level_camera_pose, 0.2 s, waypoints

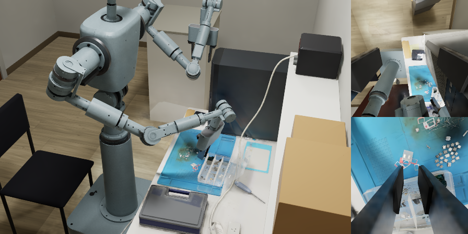R 126 1249 1508, -23 97 10, 57 6 82, 21. L 139 1002 2033, -3 100 -1, 93 3 -37, 88. Camera 1315, 0 56 83, 100 0 0
R531812627477597510557506582021 L535751758497600499593503463088

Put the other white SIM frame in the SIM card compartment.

R529815630473596511539501592021
